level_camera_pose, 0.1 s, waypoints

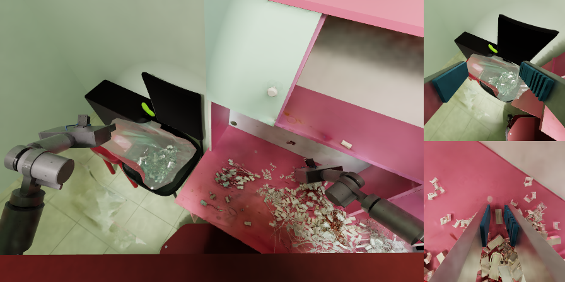R 396 819 367, -8 87 49, 99 0 16, 20. L -376 554 406, 0 67 74, 100 -1 2, 74. Base. Camera 845, 0 84 54, 100 0 0
R599705342492587549599500516020 L406639352500567574600499502074 B500500500

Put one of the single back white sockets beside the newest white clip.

R600706342488587549597500523018 L406639352500567574600499501074
